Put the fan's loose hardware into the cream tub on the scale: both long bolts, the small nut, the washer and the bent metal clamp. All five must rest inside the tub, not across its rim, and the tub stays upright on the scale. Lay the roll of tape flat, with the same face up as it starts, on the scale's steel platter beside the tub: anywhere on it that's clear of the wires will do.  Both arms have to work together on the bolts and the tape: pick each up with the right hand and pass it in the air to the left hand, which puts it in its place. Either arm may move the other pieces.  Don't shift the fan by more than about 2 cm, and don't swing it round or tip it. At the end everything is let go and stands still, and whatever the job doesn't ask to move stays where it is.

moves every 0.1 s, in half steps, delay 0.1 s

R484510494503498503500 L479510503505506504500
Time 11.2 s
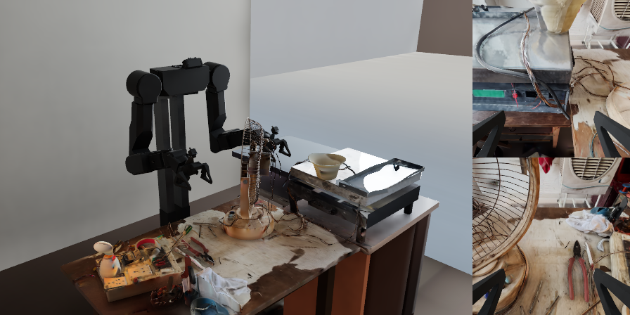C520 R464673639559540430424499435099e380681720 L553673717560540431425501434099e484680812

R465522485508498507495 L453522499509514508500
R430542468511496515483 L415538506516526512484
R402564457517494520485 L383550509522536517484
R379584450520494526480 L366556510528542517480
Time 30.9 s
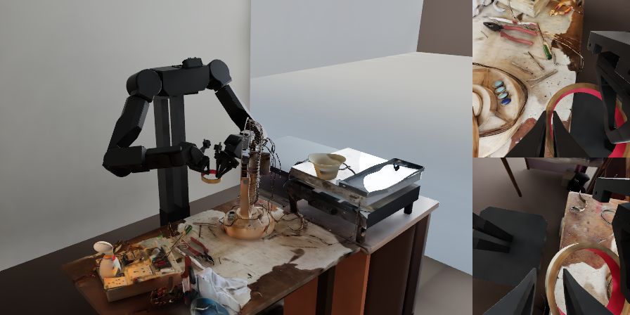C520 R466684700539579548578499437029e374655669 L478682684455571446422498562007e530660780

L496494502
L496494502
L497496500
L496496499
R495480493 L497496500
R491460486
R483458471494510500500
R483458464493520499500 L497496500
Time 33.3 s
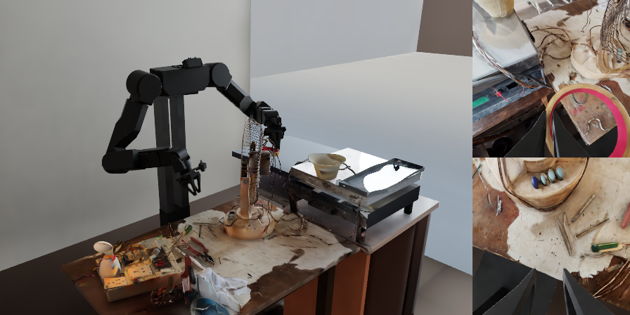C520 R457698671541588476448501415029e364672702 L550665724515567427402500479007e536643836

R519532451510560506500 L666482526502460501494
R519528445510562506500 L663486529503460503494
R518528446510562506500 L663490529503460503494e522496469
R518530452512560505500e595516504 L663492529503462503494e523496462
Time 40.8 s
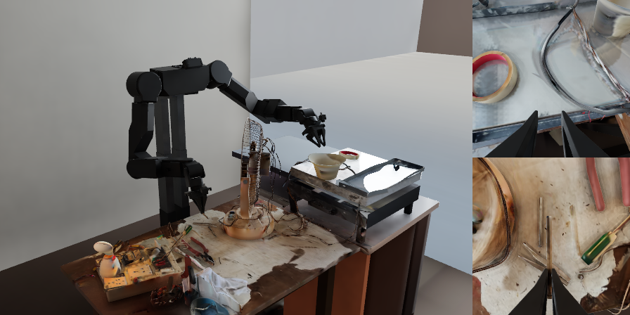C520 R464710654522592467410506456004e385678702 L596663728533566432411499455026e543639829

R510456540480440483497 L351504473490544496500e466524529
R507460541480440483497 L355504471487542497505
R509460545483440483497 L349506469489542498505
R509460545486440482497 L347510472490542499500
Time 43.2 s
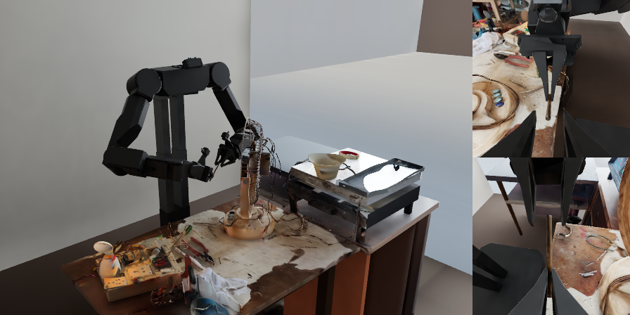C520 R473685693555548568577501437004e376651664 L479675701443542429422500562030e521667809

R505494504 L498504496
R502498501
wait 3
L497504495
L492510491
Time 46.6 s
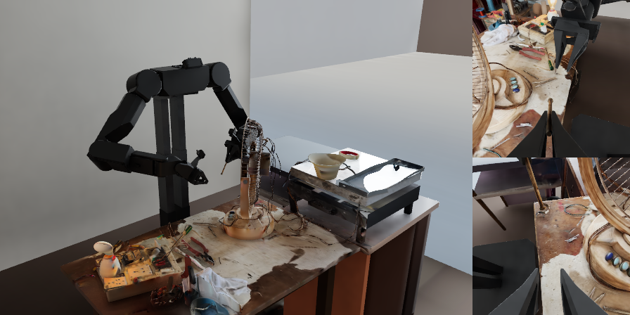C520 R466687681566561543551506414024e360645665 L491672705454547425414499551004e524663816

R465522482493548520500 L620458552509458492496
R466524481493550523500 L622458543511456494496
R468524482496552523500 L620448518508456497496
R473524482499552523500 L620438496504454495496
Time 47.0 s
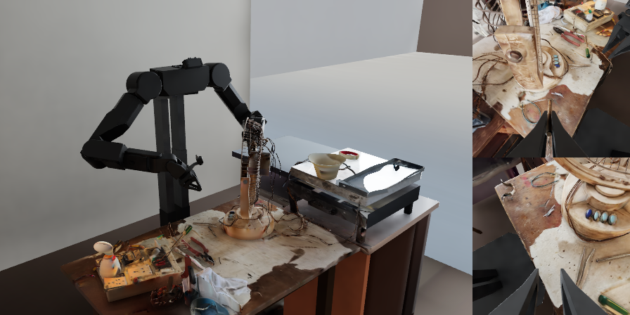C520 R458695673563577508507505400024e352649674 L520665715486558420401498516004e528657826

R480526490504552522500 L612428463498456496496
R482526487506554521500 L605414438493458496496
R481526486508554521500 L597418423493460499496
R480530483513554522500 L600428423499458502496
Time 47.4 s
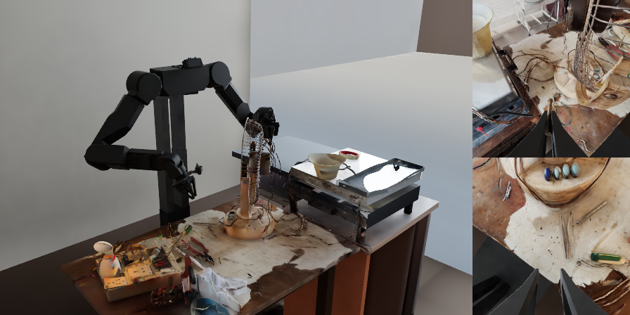C520 R453702668545588488465505407024e354657683 L542650706514558420401500483004e532657814

R482532481513554522500 L601442418503460503496
R481536476514554520500 L596450412506464505496
R483542471516552522500 L605472411512466508496
R482540463513552522500 L609478409513466509496
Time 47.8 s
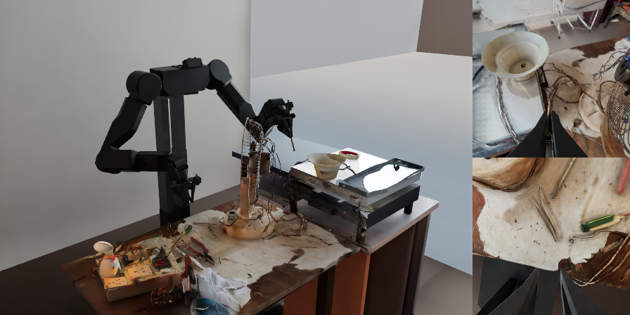C520 R449707666527595484434505425024e361665689 L560639692533560427409500459004e538654792

R496544456510544516500 L611492416516466512496
R501554453508536515500e551508475 L607496418516470512496e534420397
R499556462505522512500e534498471 L593522433516474509496e525430420
R503550476502502507500 L582542446515478508496
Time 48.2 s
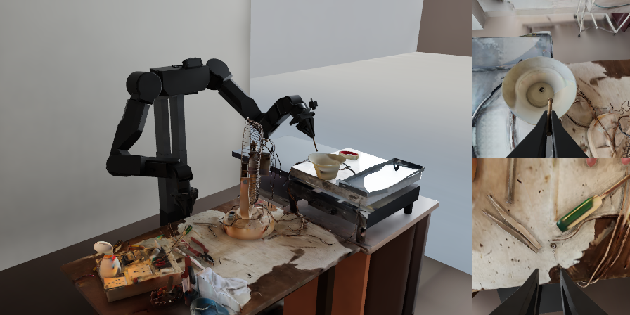C520 R448716659512598484415502448024e370669690 L580635675543567440420498440004e544642770

R494534492 L550570467512488508496
R490518499 L529588483509494505496
R497508503 L518586495506496502496
R499506502e499488477 L510592495506498505496
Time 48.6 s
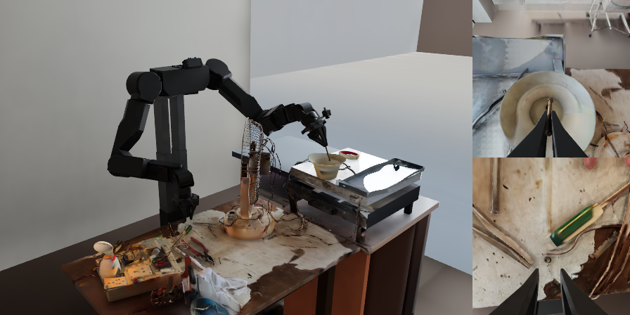C520 R448720656510598484414500448024e372668687 L591645667547569446425499434004e544638762

R499506502e498484475 L504584495506500505496
R495500490 L504570498505500504496
R495498488 L502544501
R497500492 L499528504
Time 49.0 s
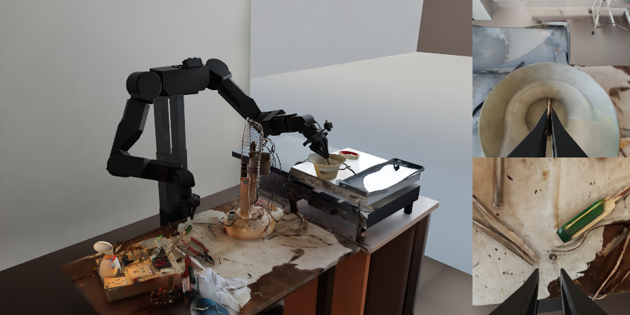C520 R448721659509599486415501447024e372667686 L592655666547570447425500434004e542640762

R497500495 L496516502
R498500496 L497514500
L497514500
L497514500
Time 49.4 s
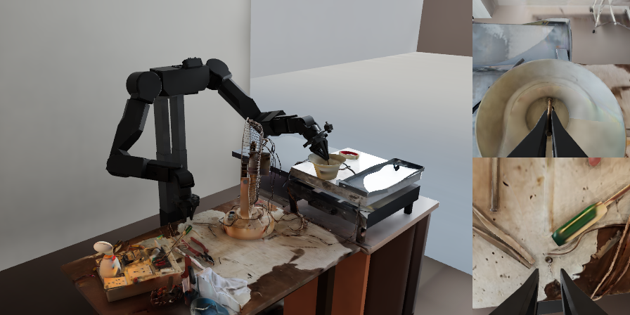C520 R448721657509598485415500448024e372667685 L592656666547571447425500434004e542640762

L499510502
L499508502
L499506502
L499504502
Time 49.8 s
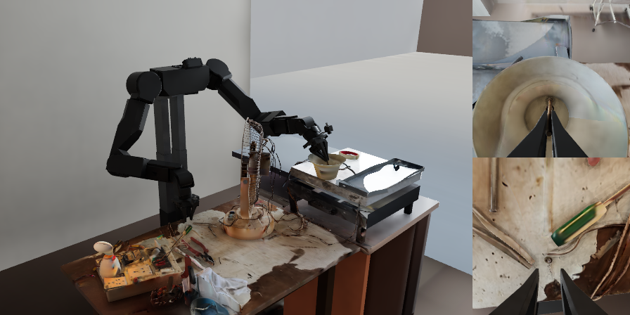C520 R448721657509598485414500448024e372667685 L592658666546571447425500434004e542640762

hold
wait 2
R500506500 L500500500500500500516
R500510500 L500500500500500500516
R499520502 L500500500500500500513
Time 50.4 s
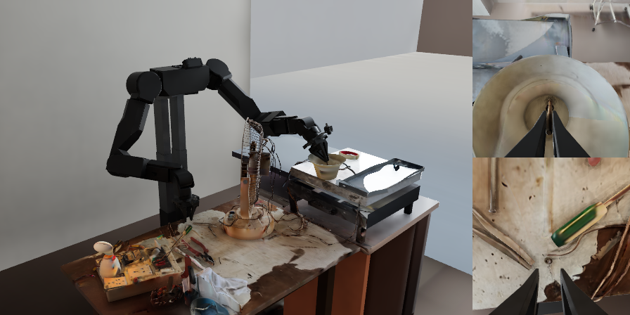C520 R448722656509598485414500448024e372667685 L592658666546572447425500434018e542641762

R500526503
R500520506e502498494 L493478508
R502510510e502496491 L485454517
R503500505 L484434515
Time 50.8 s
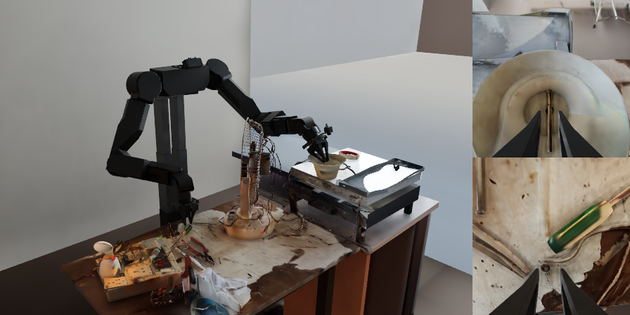C520 R448725657509599486415500448024e372667684 L589657668544574449425499434019e542641763

R500496497 L490424515495502493500
L496448510495500493500
R503498503 L503464503495500493500
R503498503 L506478502
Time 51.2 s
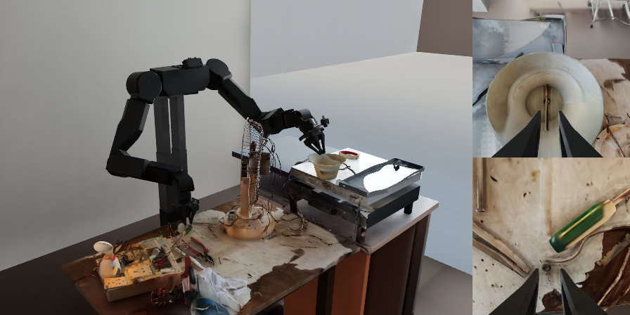C520 R448725657509599485414500448024e372666684 L587651669544574448425498434019e543641764

L506480502
L506480502
L506480502
L506484502
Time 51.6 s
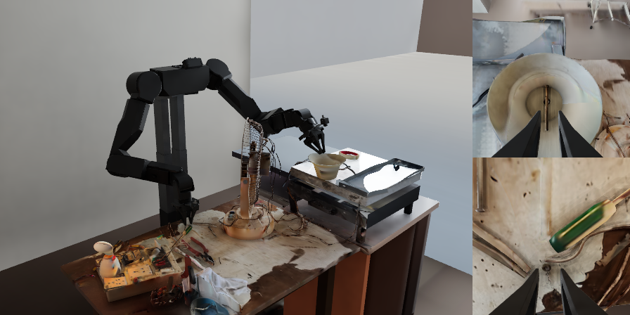C520 R448725657509599485414500448024e372666684 L587650669544573448425499434019e543641764

L504490501
L503494500
L502496501
L502494501
L503496500
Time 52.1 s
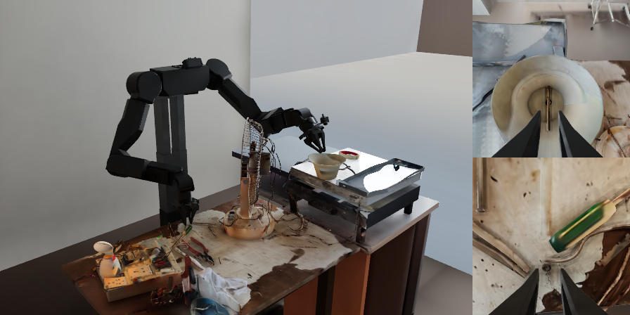C520 R448725657509599485414500448024e372666684 L588649670545572448425499434019e543640765

hold
hold
R500504500
R500508500
R498512499
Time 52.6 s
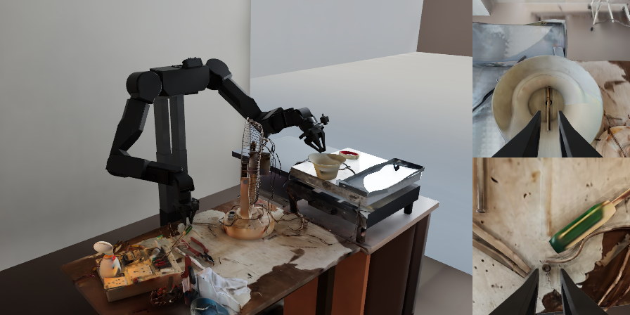C520 R448725656509598484415500448024e372667684 L588649670545572448425499434019e543640765

R499514502
R497514503
R499510504
R499508504
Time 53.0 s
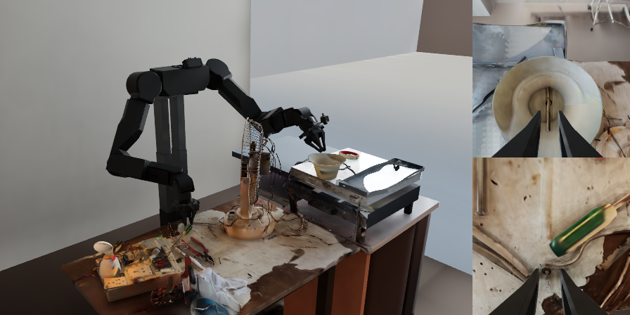C520 R448726656510598484415500448024e372667684 L588648670545572447425499434019e543640765

R499508504
R499508504
R499508504
R499508504
R499508504
R500504503
R500502500
R500502500502502501492
R499504502502502501492
R500504500500500500488
R498504499500500500493
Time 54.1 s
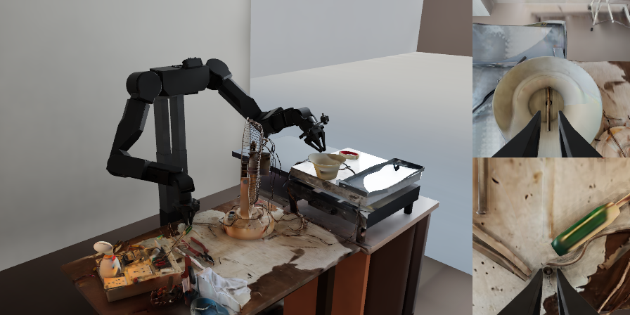C520 R448726656510598485415500448010e372667684 L588648670545572447425499434019e543640765

R497504497502502501490e501494490
R497504497502502501492e501494490
R498504499500498503492
R496504499499500502492
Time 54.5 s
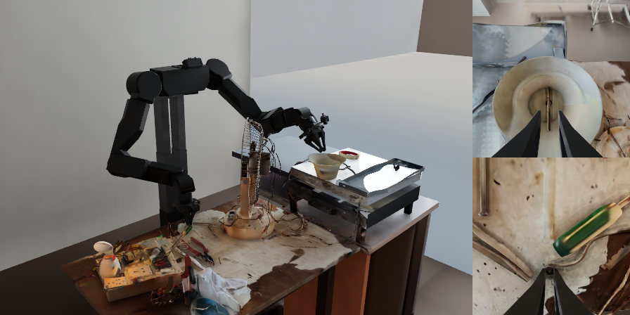C520 R449726657510598485414501449009e373666683 L588648670545572447425499434019e543640765

R496504499
R494504500
R496504499
R496502499
R496502499
R496504499
R496504499
R496502499
R496502499
R496480499 L488500511498502499500
R496456499 L477498523497506497500
R513432509495490496492 L462496541494510495500
R541412520491480489492 L450506554493512496500
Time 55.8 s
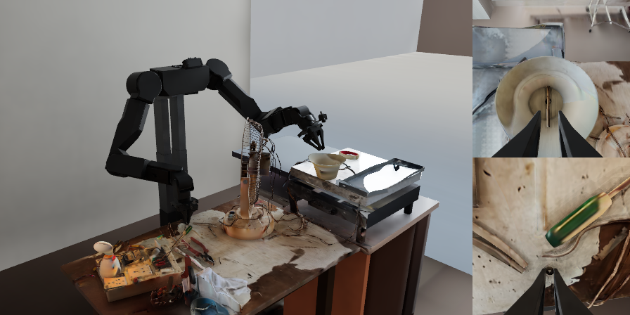C520 R446723658507599487414499449009e372665682 L586647672545571446423500436019e543642768

R568436544489464485492e518486470 L436502564493516496500
R581466563488454484492e527494478 L429494566491518495500
R589490589494446492492 L424492569488520492500
R603496601495438496492 L417500573490520494500
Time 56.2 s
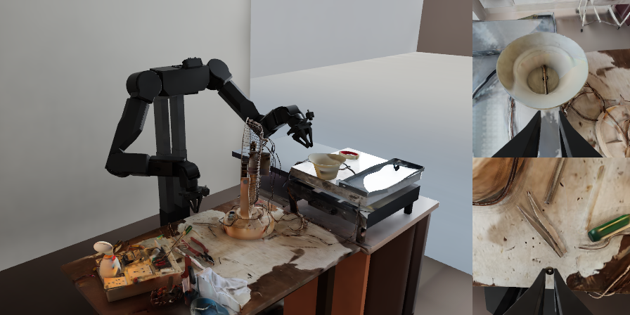C520 R459716669516597484434498425009e378664678 L573648685541566438416500445019e540651784

R610496596503444500492 L413512572493520496500
R590504576506454508492 L411516565494522498500
R559530541503472508492 L412524561496522499505e477518587
R539552526503484505492 L412530561497520500505e474514587
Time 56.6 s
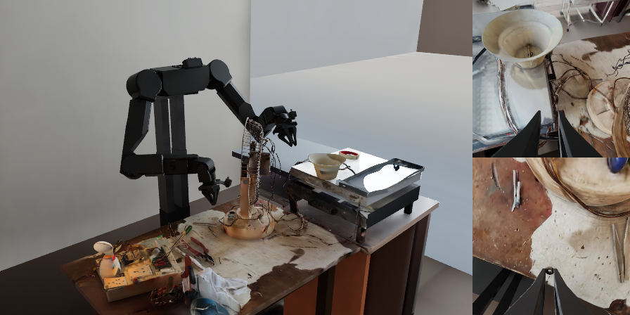C520 R476716685519598492463499407009e390665676 L559651697534564431411500455020e536656799

R512554513503494505492e527500497 L409538558500520500500
R503542503e517496493 L403540550500522500500
R505514491 L402544545502522501500
R505500494 L402546542503522503500
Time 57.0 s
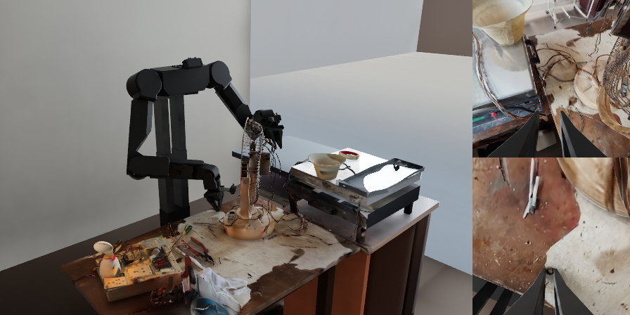C520 R479726688516598494468500405009e396666676 L542659708525563426405501468023e530659815

R504498498500500500516 L397552535506522502500
R504498498501500498516 L397554529506522502500
R504498498501500498513 L399554521506522502500
L400556516507520504500
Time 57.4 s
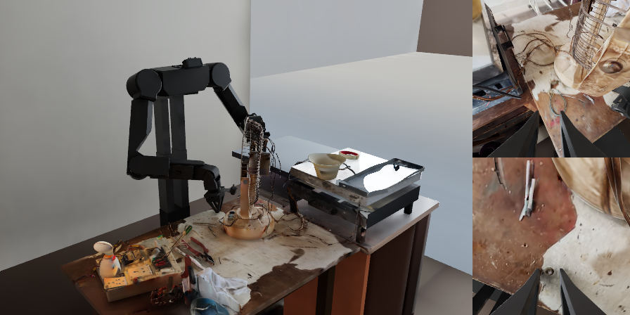C520 R479726687517598494468500405023e396665676 L525670713515566426402502481023e524662822

R503474500 L400560505507520504505
R501452498498502499500e504482474 L396562497509522505505
R504438471493516486500e487480475 L404570485510520506500
R498436445489528479500 L418578478513516503500
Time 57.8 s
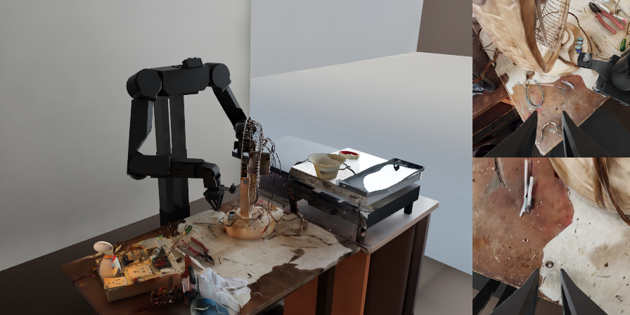C520 R478721686517598492462499407023e395664675 L507680711505569427400502495027e519666820

R484456430489540479500 L423586472516514506500
R483472429490544478500 L426582467514514505500
R474482424492550482500 L435582459517514502500
R473480410489558485500 L439578452516514500500
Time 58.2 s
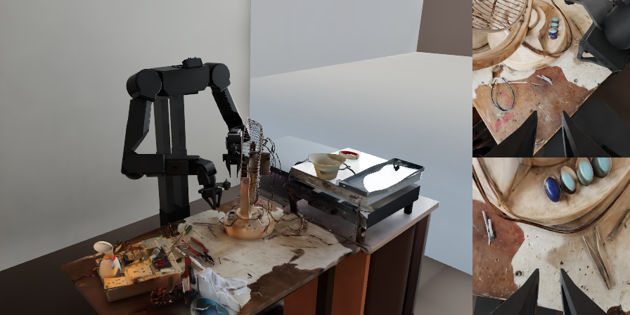C520 R476715672524595479438499422023e391664674 L494694706498575434400500504027e513671813

R478480409489556488500 L447574445514510499500e463528430
R484488422495552493500 L447578448516510500500e460524430
R491514434498542496500 L455572448514508502505
R501530432495534496500 L470564452511506499505
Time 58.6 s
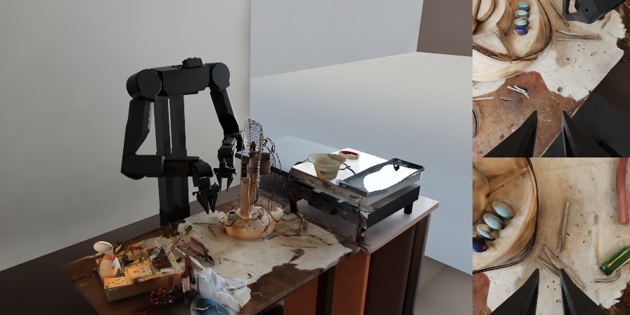C520 R472713653519591463412500453023e391666677 L483709694492581441401500513029e507676798

R500542455500522500500 L480556462508502499500
R501544477502508501500 L480552469507502501500
R502524491 L485546481506502500500
R497508497 L492540488
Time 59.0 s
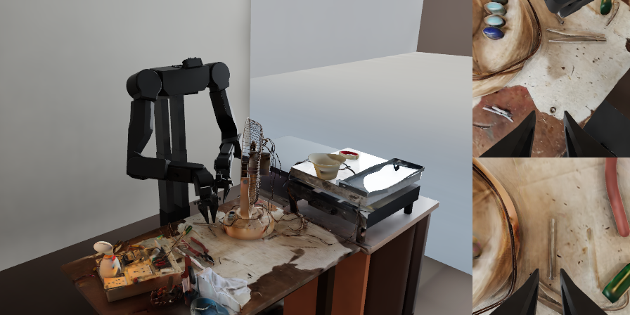C520 R472720647515591461408499461023e394668679 L480717686492582444401500514031e504677790

L495526496
L496514502
L494502500
L493502499
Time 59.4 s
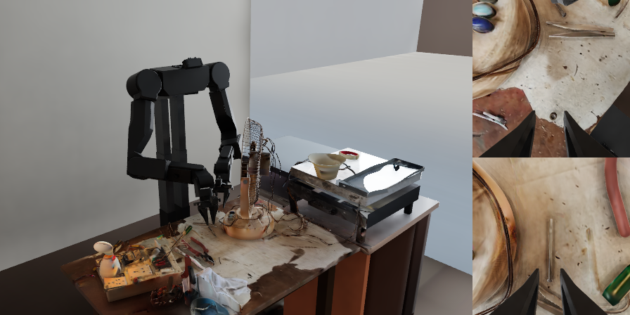C520 R472720647515591461408499461023e394668680 L480720686492583445401500513031e504677788

L493502499
L493502499
L496502499
hold
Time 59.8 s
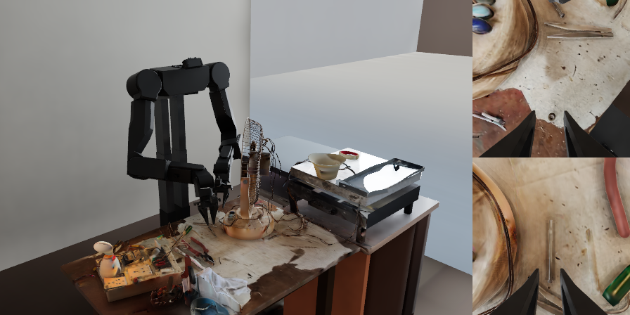C520 R472720646516591461408499462023e394668680 L480720686492583445401500514031e504677788

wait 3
R495502503 L497504503
R490502502 L498510506
R490508502 L498520506
R494510500 L498528509
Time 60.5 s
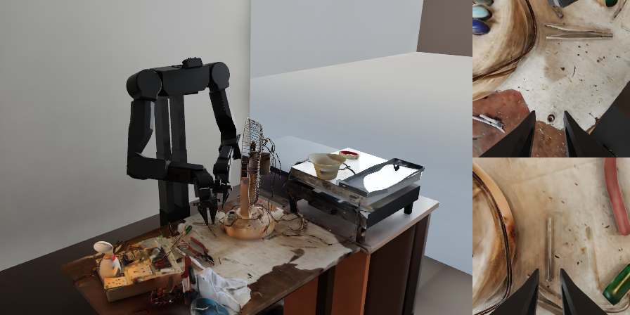C520 R471721647516591461408499462023e394668680 L479721686492582444401500514031e504677788

R496518499 L498528509
R496526499 L496520507
R493528502 L496516507
R492526501 L495516506
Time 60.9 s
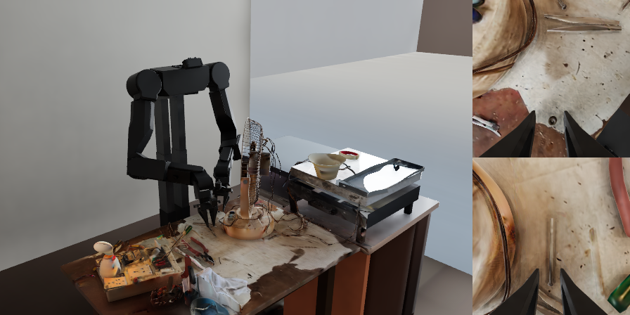C520 R472723647517590461408501461023e394669681 L480724686492583444401500514031e503677788

R493520499 L496512507
R493516499 L495508506
R494512500 L495508506
R494510500 L495508506
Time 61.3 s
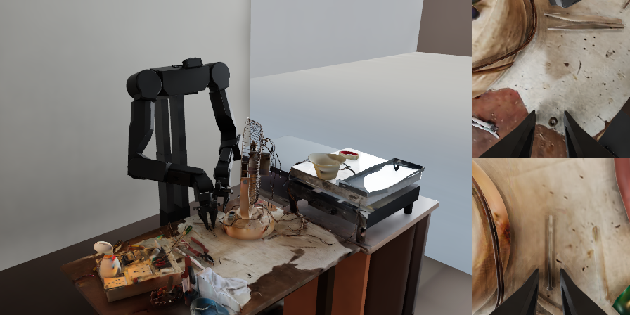C520 R472726647517590461408500461023e394670682 L480725686492583444401500514031e503677788

R494508500 L496508507
R494508500 L496508507
R494508500 L498506506
R494508500 L498506506
R494506500 L499506504
R494506500 L498504506
R497504500500500500496 L500500506
R500502500 L500494506
R499502502502500501489 L500498506
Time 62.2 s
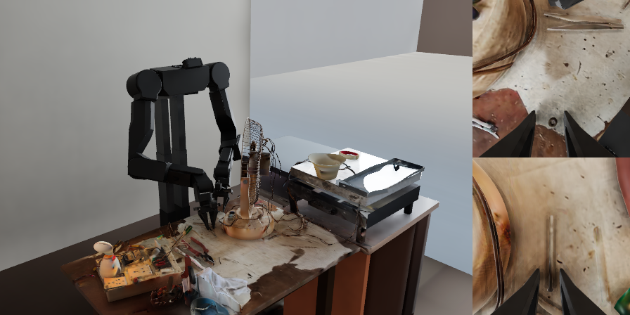C520 R472726647517590461408501461020e394670683 L480725686492583444401500514031e503677788

R499502502502500501491 L499500504
R497502500499500502491 L497500503499502502486
R496502499 L499500504500502500486
R494502498500500503495 L503500503500498500483
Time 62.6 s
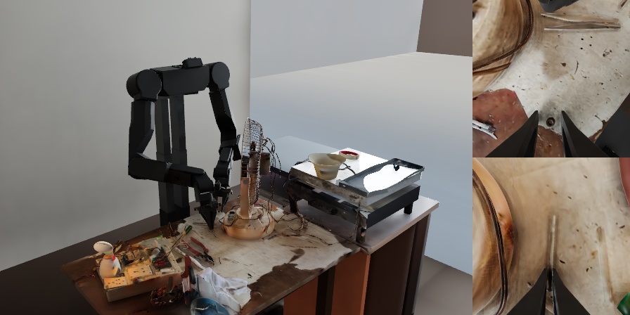C520 R473726647518590461408501461005e395670683 L479725686491582444401500515021e503677788

R494502498 L503500503500498500492
R497502497 L500500503500500500489
R495502496 L502500504500500500492
R494502495 L500500503502500501492
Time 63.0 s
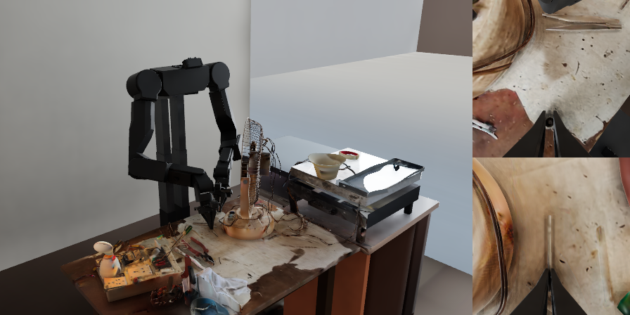C520 R473726647518590461408501461003e394670683 L479725686492582444401500515008e503677788

R495502496 L500500503500500500492
R495502496
R495502496
R495502496
R495502496
R494500495
R494502495
R495502496
R495502496
R495502496
R495482496 L500478503
R495462496 L500456503
R503438500494488495498 L509418505494498500492
R513420503488478489498 L516380500487496502492
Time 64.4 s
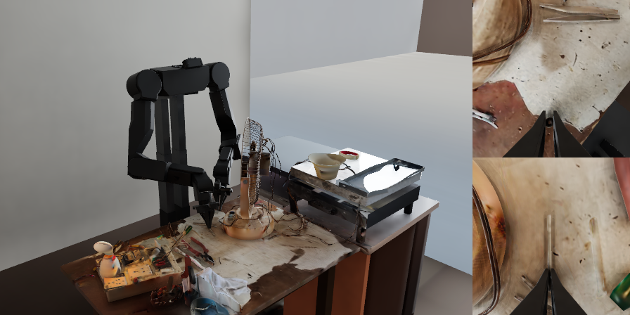C520 R470724648514592464407500462003e393669682 L479723689492585448401500515008e504677790

R515416513486468485498 L534360519478488504492
R517424523486460482498 L552360541472482502492
R508440533486458482498 L566370561475482502492
R506454542489454482498 L570372559475482502492
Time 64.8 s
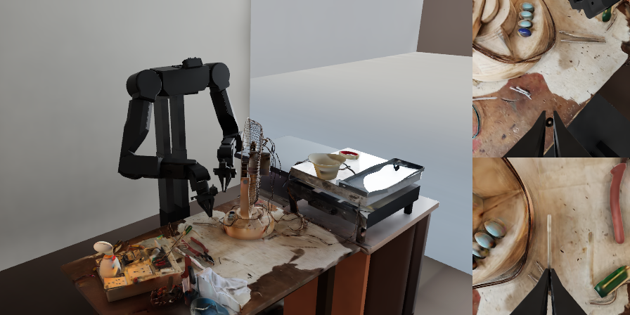C520 R472712650530587461418503443003e385665677 L487703697496580440400500507008e507675801

R504460546489450482498 L587372550472480499492
R503458542486450482498 L594378548474480499492e523474568
R500458543489450482498 L609390537479478497492e529472549
R502460547490450481498e447466485 L616394522480478498492
